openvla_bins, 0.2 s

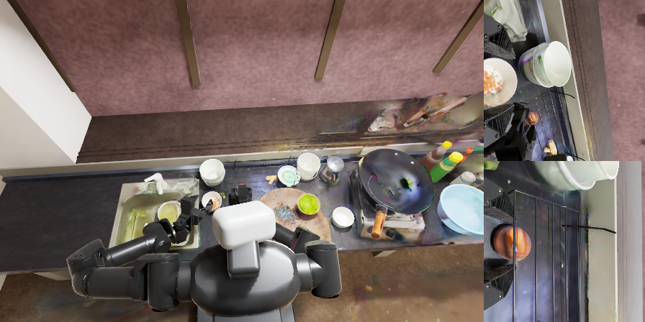R -2 160 1508, -5 -41 91, 100 -6 3, 60. L -185 183 1283, 29 -44 85, 95 25 -19, 63. Camera 1353, -1 -56 -83

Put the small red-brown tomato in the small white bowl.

128 128 129 128 128 128 150 128 128 128 128 128 128 172
